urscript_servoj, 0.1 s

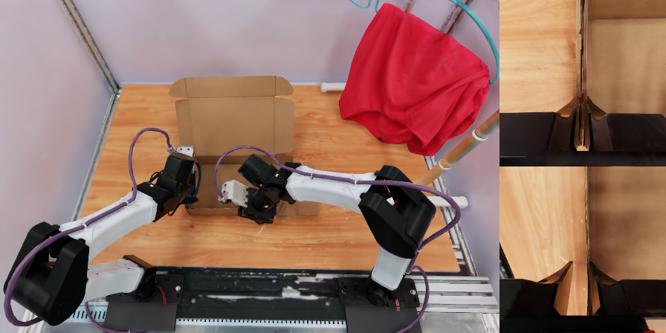R joints 54 105 66 -32 -15 -32, 197 6 30, -3 41 -91, 100 -4 -5, 25. L joints -25 72 31 -12 -14 -19, 267 212 46, 62 -3 -78, -2 -100 2, 8. Camera -117 12 855, 51 2 -86, 2 -100 -2
servoj([0.9373, 1.8277, 1.1499, -0.5502, -0.2620, -0.5525]) # right
rq_move(182) # right
servoj([-0.4332, 1.2516, 0.5473, -0.2137, -0.2461, -0.3346]) # left
rq_move(231) # left

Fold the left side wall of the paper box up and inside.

servoj([0.9027, 1.7106, 1.2372, -0.6269, -0.3049, -0.4573]) # right
rq_move(255) # right
servoj([-0.4266, 1.2434, 0.5346, -0.2060, -0.2759, -0.3198]) # left
rq_move(255) # left
